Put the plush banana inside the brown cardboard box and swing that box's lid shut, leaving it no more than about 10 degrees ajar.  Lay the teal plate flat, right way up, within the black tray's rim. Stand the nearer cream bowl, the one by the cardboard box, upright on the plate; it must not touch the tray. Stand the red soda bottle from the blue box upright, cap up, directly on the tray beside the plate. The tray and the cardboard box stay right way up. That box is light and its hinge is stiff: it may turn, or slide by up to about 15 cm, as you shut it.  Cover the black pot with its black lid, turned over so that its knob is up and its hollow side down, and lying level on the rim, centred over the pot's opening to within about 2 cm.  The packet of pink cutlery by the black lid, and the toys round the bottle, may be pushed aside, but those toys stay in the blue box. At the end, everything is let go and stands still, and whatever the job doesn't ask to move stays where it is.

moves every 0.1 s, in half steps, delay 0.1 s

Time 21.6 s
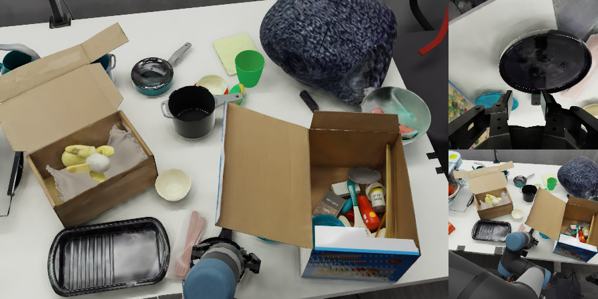C557 R502748350513584553403500523038

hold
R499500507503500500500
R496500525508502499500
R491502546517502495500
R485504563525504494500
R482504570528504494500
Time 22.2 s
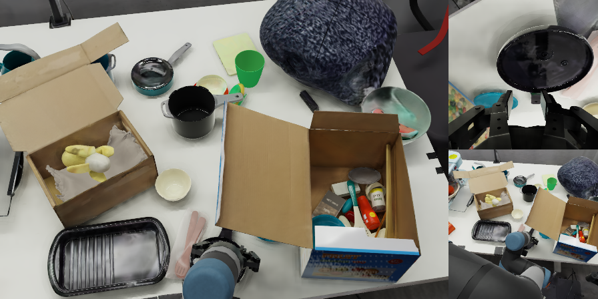C557 R502749353514582556403500524038

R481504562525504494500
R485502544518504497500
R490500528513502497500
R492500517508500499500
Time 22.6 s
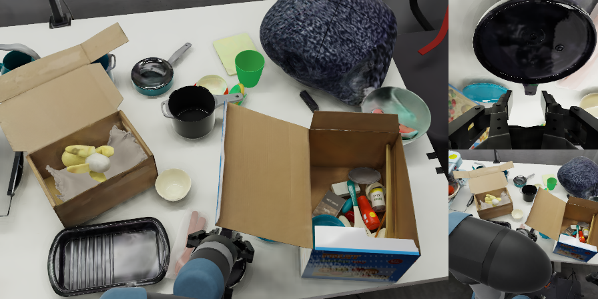C557 R500749360517576563403500526038

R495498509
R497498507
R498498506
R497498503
